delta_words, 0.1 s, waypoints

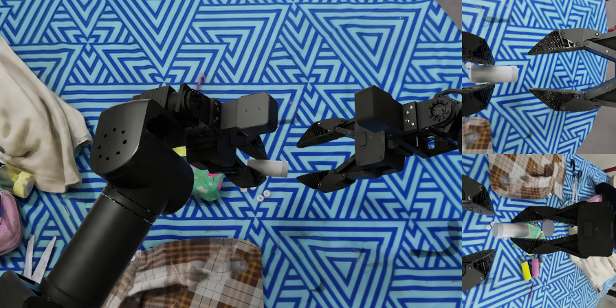R 111 955 330, -73 69 3, 5 0 100, 50. L 48 984 330, 54 84 -3, -6 0 -100, 27. Camera 1098, 0 94 34, 100 0 0

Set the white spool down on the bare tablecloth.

R left 2 near 2 tipaway 0 close 1 L right 0 close 11
